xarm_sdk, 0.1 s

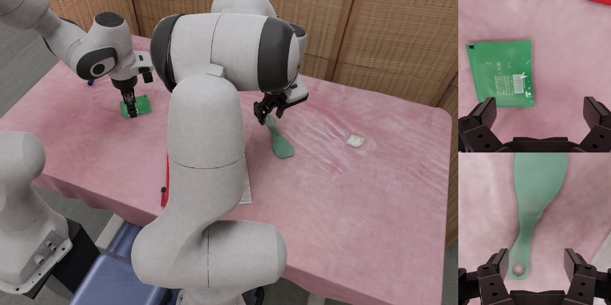R 578 -198 64, 1 8 -100, -79 62 4, 55. L 458 232 70, 5 8 -100, -77 -63 -8, 85. Camera -217 -372 943, 56 22 -80, 37 -93 0
right.set_servo_cartesian([577.9, -197.5, 63.6, 177.6, 3.7, -128.3])
right.set_gripper_position(553)
left.set_servo_cartesian([457.7, 232.3, 69.5, -175.2, 1.7, -50.7])
left.set_gripper_position(849)

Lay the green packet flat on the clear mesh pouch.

right.set_servo_cartesian([583.2, -205.8, 56.6, 178.3, 1.7, -133.2])
right.set_gripper_position(550)
left.set_servo_cartesian([481.1, 251.6, 63.7, -174.6, 0.5, -50.2])
left.set_gripper_position(845)
